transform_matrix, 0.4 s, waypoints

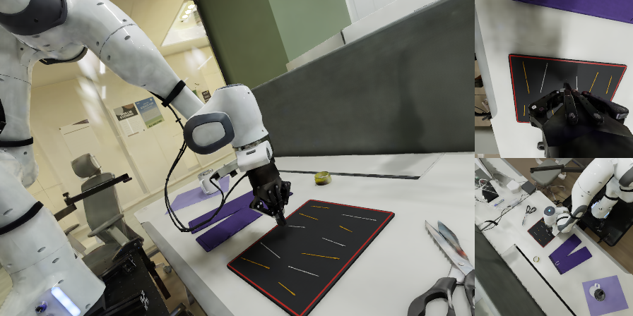R 476 -207 51, 0 0 -100, 100 6 0, 1. Camera 167 -677 353, 48 86 -20, 77 -52 -37
matrix: -0.064 0.998 0.000 0.476 0.998 0.064 0.004 -0.207 0.004 0.000 -1.000 0.051; gripper: 0.001

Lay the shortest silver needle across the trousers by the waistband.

matrix: 0.080 0.997 -0.002 0.527 0.997 -0.080 -0.003 -0.080 -0.003 -0.001 -1.000 0.058; gripper: 0.000
